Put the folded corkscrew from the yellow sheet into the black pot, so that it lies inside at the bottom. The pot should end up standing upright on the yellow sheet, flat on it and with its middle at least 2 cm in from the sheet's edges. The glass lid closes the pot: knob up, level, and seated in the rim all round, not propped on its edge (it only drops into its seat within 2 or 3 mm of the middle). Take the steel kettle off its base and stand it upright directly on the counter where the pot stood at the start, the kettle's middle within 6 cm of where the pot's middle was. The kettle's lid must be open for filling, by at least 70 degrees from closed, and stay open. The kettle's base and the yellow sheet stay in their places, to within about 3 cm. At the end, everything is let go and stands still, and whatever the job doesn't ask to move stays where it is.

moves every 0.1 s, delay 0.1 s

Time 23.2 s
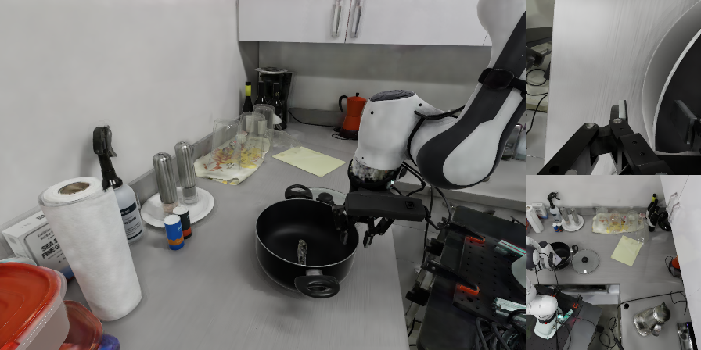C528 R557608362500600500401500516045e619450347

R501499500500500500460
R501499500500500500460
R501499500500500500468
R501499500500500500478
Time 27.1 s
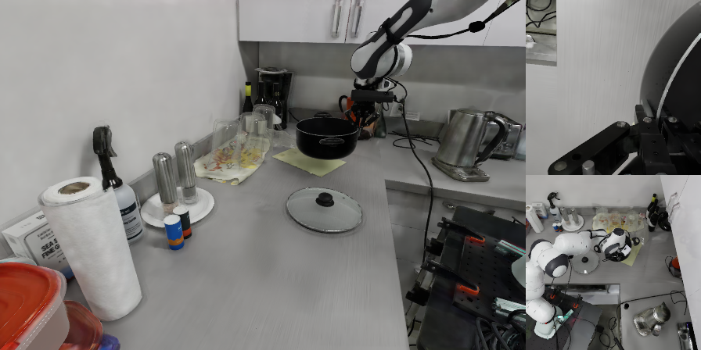C528 R594583489500600501403500524004e624466384

R497546560500498503496
R491550539499498503496
R487547525499497504496
R486529519500498505496
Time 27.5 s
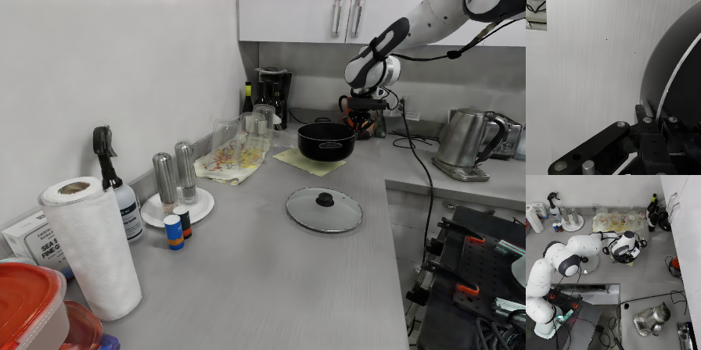C528 R597596500502600500403502524004e621477395

R487512518502498505496
R489500518502498505496
R490494517502499506496
R490495516502499506496
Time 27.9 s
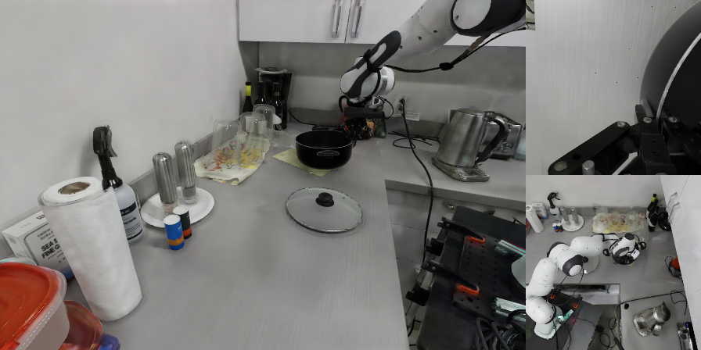C528 R596600501502600500403502524004e620482397

R491497514501499505496
R493499511501499504496
R495501508
R497503504
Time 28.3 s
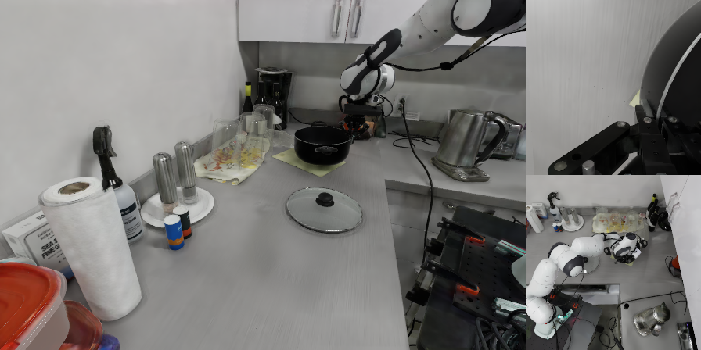C528 R594599504498600501403498523004e621482398

R498503501
R499502499
hold
R500498499
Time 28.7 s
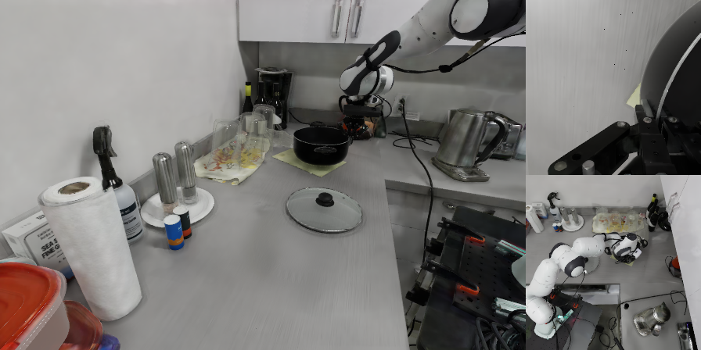C528 R593600504497600501403497523004e621484399

R500498499
R501498499
R501498498
R501498498
R501498498
R501498498
R501508498
R501518498
R501524498
R501527499
R500522500
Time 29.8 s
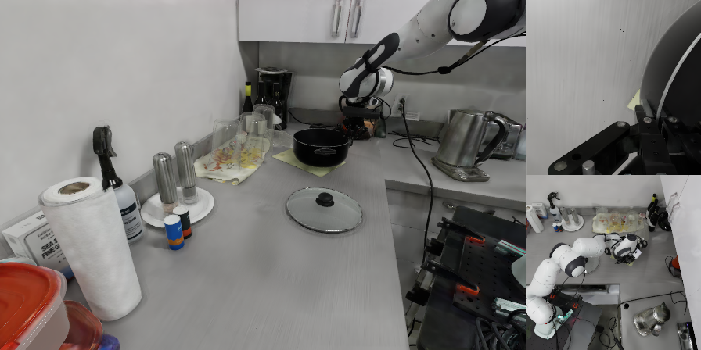C528 R594604504498600500403498523004e621485400

R500515501
R499508502
R499505502
R499505502
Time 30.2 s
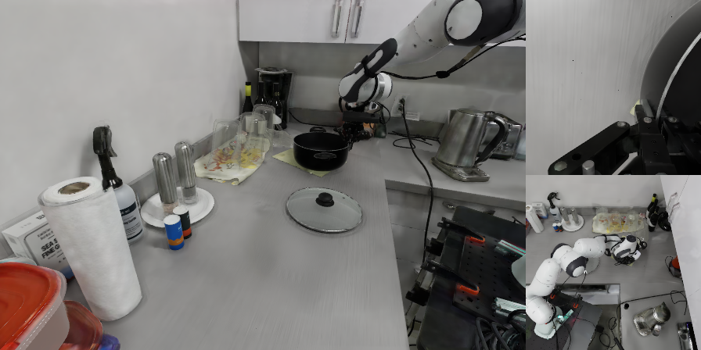C528 R594606504498600500403498523004e620486400

R499505502
R499505502
R500505501
R500504500
R501504500
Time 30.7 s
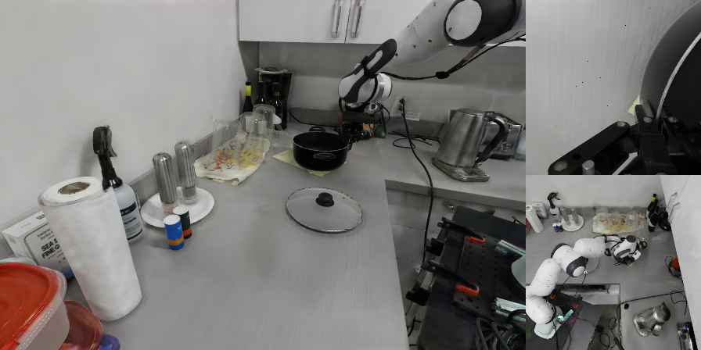C528 R593606504497600501403497523004e620487401

R501504499
R501503499
R501503499
R501503499
R501503499
R501502499
R500502499
R500502499
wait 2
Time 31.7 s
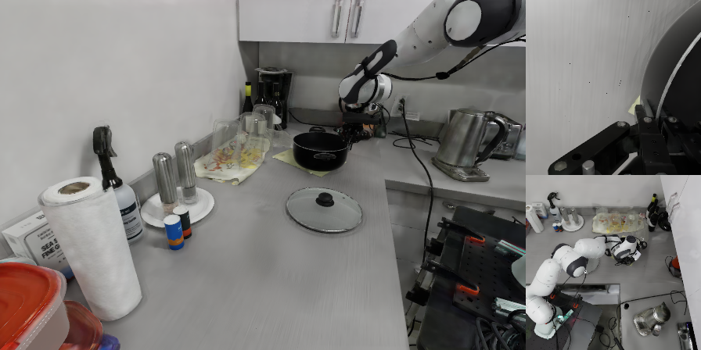C528 R594607504497600501403497523004e620487401

hold
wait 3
R500500499500500500540
R500499499500500500540
R500499499500500500540
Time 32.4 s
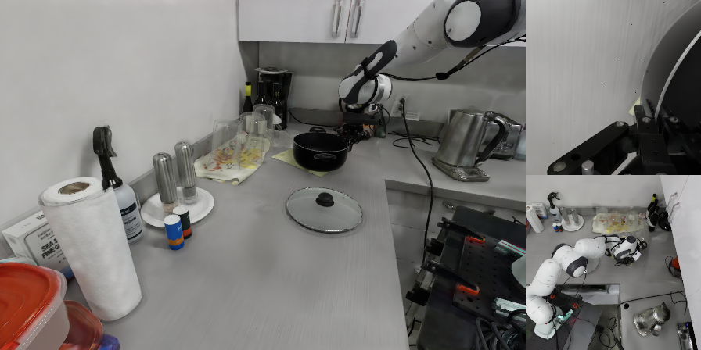C528 R593607504497600501403497523015e620487401

R501500499500500500530
R502500499500500500520
R502500500500500500511
R502500499
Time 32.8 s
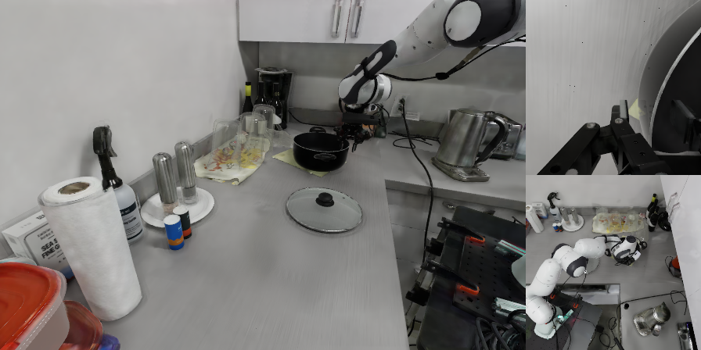C528 R593607504497600501403497523045e620487401

R502500499
R502500499
R502500499
R502500499
R502500499
R502500499
hold
R501489499
R500477499
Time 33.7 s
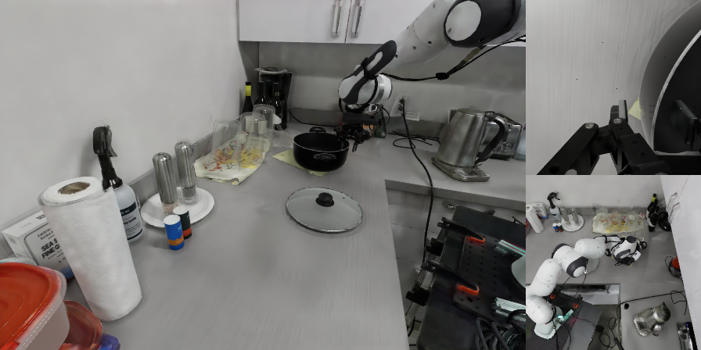C528 R593607504497600501403497523045e621486400

R500454499
R501434497
R495432475499495498525
R488437453499491498525
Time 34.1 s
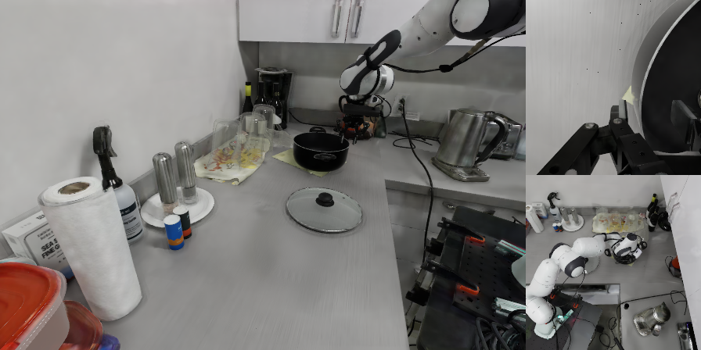C528 R592593506495600503403494522047e622480396

R479460427500486497523
R474479410500483497513
R473492402502481497500
R473498400503480497500
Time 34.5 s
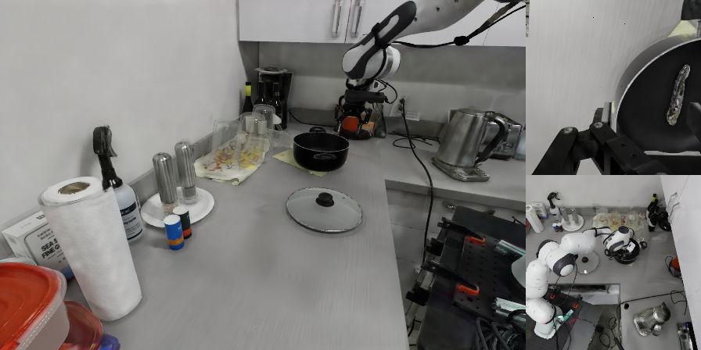C528 R583584487496600503400496509070e623467385

R474499401503480498500
R474497402503480498500
R473500406503480499500
R471504409504481499500
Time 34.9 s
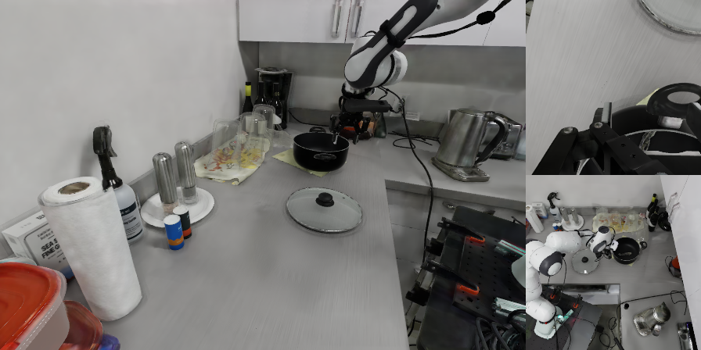C528 R573585459497600505401497488070e623457371

R468513414504481499500
R465521418504482499500
R464525425504483499500
R464527432504484499500
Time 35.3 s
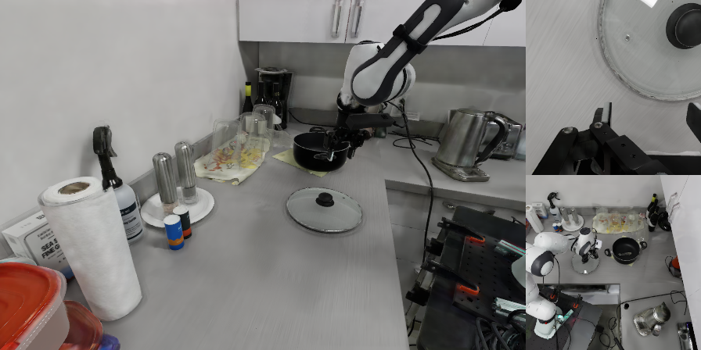C528 R562591434496600507405498468070e624453363

R471522447503488499500
R476518460503491500500
R485512480502495500500
R492507493
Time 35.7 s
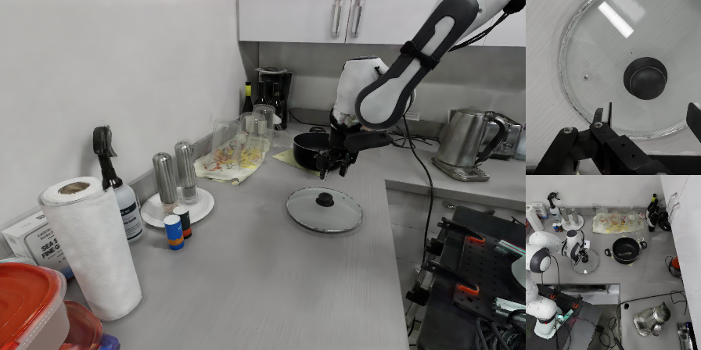C528 R554597419495599509410499456070e621453360

R496504501
R497502503
R497502503
R497502503
